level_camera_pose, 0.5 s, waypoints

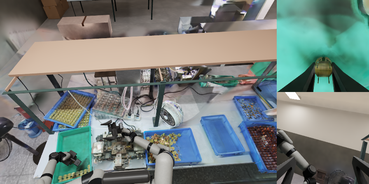R -263 899 455, -73 -57 -37, -23 -30 92, 89. L -571 1259 372, 1 100 0, -45 0 -89, 25. Camera 1288, -2 74 67, 100 3 0
R434725364427443463477470592089 L357815343501600500455500411025

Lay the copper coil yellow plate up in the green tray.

R434725364427443463477470593090 L358815343502600499455500411015
